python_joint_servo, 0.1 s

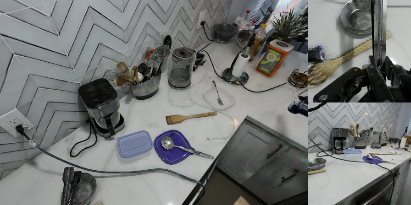R joints 58 3 1 -113 -40 112 -70, 415 411 154, 51 -32 -80, -55 -84 -2, 18. Camera 245 192 782, 53 -39 -75, -60 -80 0
arm.servo_j([1.004, 0.060, 0.021, -1.981, -0.703, 1.949, -1.227])
arm.gripper.move(0.018)

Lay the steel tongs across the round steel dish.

arm.servo_j([1.002, 0.018, 0.020, -2.034, -0.699, 1.968, -1.264])
arm.gripper.move(0.000)
